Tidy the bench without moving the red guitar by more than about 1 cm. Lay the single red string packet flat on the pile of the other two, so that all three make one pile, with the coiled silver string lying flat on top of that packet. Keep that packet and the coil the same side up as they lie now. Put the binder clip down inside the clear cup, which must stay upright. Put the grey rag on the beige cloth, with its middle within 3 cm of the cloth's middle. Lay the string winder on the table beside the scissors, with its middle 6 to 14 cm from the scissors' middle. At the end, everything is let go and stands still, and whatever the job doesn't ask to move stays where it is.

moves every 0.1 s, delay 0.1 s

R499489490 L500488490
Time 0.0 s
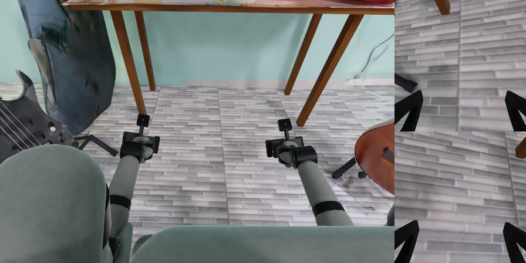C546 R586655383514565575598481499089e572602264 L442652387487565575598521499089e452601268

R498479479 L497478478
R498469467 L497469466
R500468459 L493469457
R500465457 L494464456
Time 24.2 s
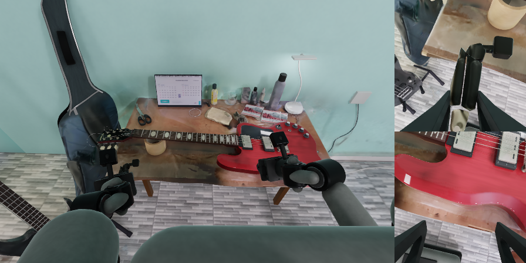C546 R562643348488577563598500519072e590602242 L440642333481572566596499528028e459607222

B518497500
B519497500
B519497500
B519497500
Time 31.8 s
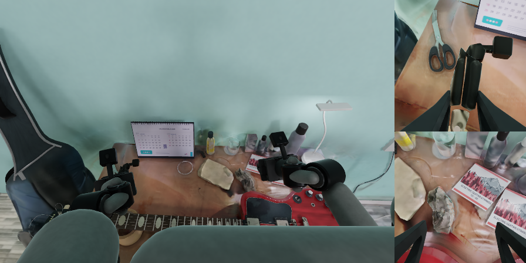C546 R561644347487577563598500520072e590604241 L439643331480572566596499529028e460609220

B518497500
B518498500
B519498500
B519498500
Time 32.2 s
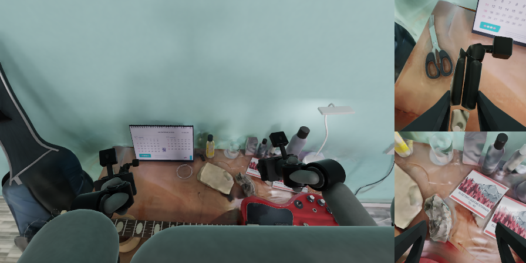C546 R558645344488577563598500519072e586605238 L436644330481572567596499528028e455610218

B519497500
B519497500
B519497500
B519497500
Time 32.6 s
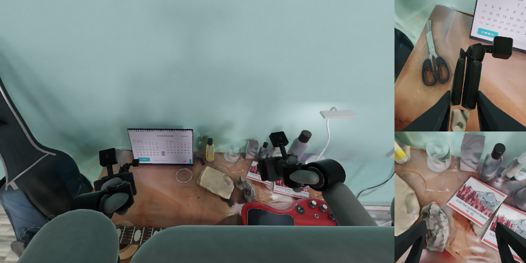C545 R559644349488577563598500518072e586603242 L436643335481572567596499528028e455608224

B519497500
B519497500
B519497500
B518497500
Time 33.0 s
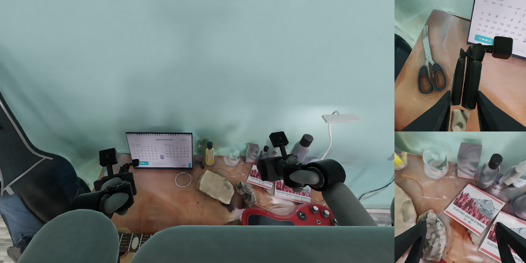C546 R563641346488577563598500519072e591600240 L441640332481572567596499528028e460605220

B518497500
B518497500
B519497500
B519497500
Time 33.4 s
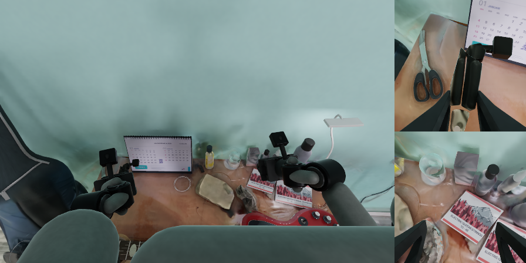C546 R560643349487577563598500519072e589603242 L438642333480572566596499529028e458608222

B514498500
B509498500
hold
hold
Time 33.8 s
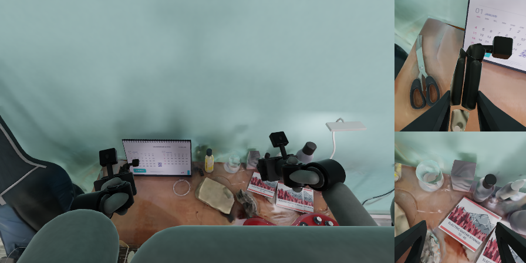C546 R558646350487577563598500520072e587605244 L436645334480572566596499530028e457610223

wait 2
L500512501500499500500
L500525501499498500500
L500537500498498500500
L498537500499497501500e520504503
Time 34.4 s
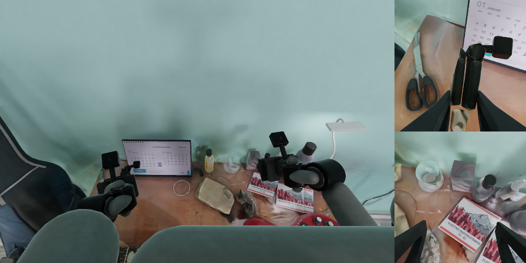C546 R558646350487577563598500520072e587605244 L436651334478572566595500532028e458611223

L499531501e525506504
L502531502501497498500
L502533502501497498500
L501525500
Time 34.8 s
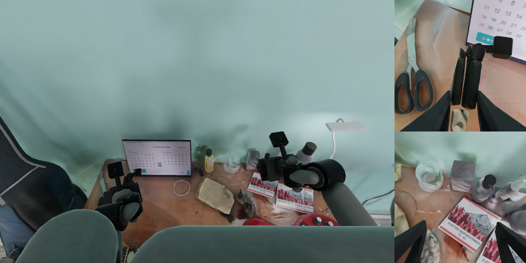C546 R558646350487577563598500520072e587605244 L435664335475572565594501535028e465613224

L502519502500499500500e521503508
L501516504e526504510
L502517501500498498500
L501513500
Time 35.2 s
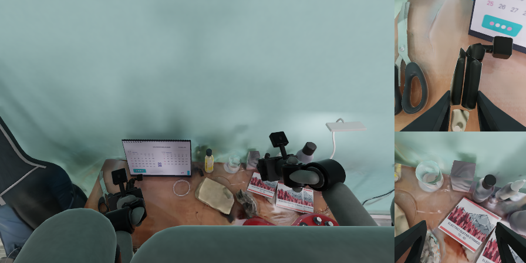C546 R558646350487577563598500520072e587605244 L435673335474572564593501537028e471614227

L500511502
L500510502e513501507
L501506501e516500506
L502504502
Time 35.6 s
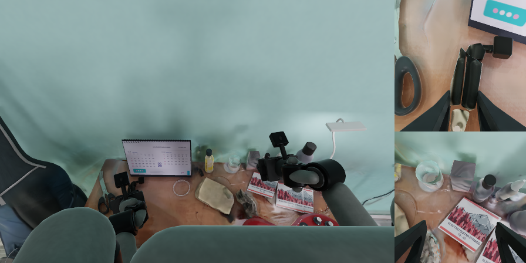C546 R558646350487577563598500520072e587605244 L436677335474572564593500537028e473614229

L498506499
L498509498
L498507500e508500505
L498506501e509500505
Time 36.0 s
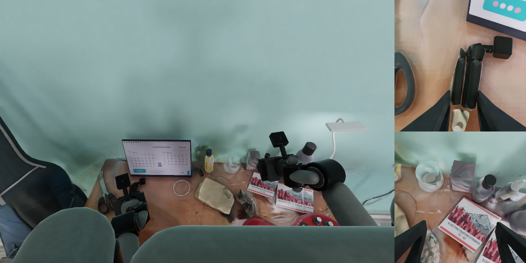C546 R558646350487577563598500520072e587605244 L436680335474572564593500537028e476614230

L499503500500499500525
L500503499500500500525
L500502498499500500517
L499502498
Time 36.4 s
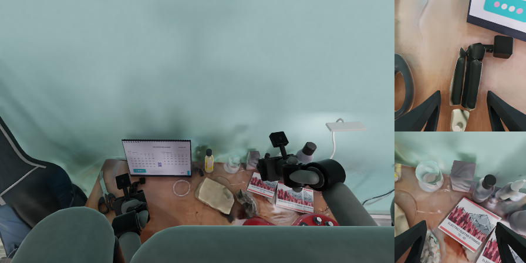C546 R558646350487577563598500520072e587605244 L436680336474572565593500537050e478615231

L499501498
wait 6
R489505502500498500493 L500487500
R477510504501497500493 L500475500
R468513505501497501488e478509506 L499471501501502500500
